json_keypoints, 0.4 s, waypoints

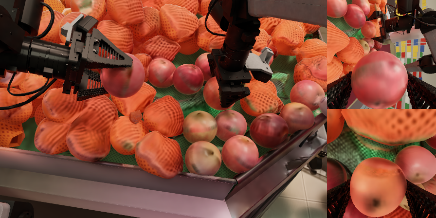R 371 -94 74, 0 10 -99, -98 -20 -2, 88. L 260 118 223, 17 -89 -42, -14 -45 88, 86. Camera -77 -1 548, 63 7 -78, 8 -100 -3
{"right": {"points": [371.0, -106.0, 193.2, 423.9, -83.1, 74.9, 318.1, -104.8, 72.7]}, "left": {"points": [238.7, 224.8, 274.0, 252.2, 94.3, 270.2, 267.0, 142.0, 176.2]}}

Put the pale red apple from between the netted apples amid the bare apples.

{"right": {"points": [370.8, -102.5, 188.4, 418.7, -82.5, 69.7, 322.8, -100.5, 68.1]}, "left": {"points": [238.7, 224.7, 274.2, 252.9, 96.7, 265.3, 266.0, 139.5, 181.2]}}
